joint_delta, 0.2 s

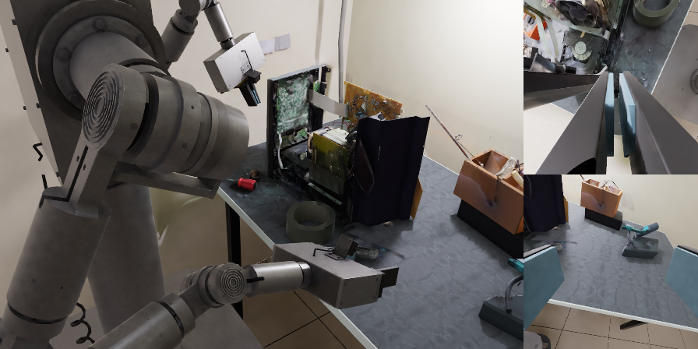R joints 59 -86 72 118 -47 -26 -152, 310 -406 212, 93 0 -38, 10 -96 26, 82. L joints -120 -108 133 -111 -6 123 20, 429 157 269, 29 -24 -93, -92 -34 -20, 4. Camera -144 -791 768, 45 71 -55, 84 -53 0

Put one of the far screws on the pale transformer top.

L473491512595493399437497
